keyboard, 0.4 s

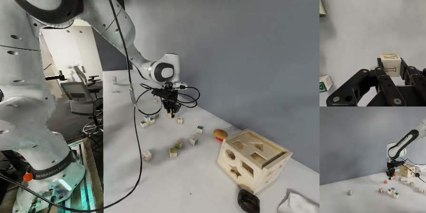R 57 366 609, -1 100 -3, -65 2 76, 30. Camera 450, -2 45 89, 100 4 0

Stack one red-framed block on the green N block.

> a49 r1 w27 e1 x30
